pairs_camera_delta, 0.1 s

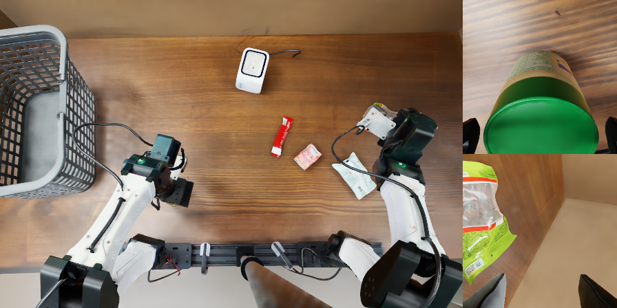R 466 -91 772, 53 -53 66, 20 -68 -70, 56. L -171 113 819, 1 31 95, 97 23 -8, 90. Camera 893, 0 -30 -95

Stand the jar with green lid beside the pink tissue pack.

R: position x=+0 y=+0 z=+0 grip=+1 | L: position x=+0 y=+6 z=+18 rotation rx=-0.1 ry=+0.2 rz=+0.3 grip=-1
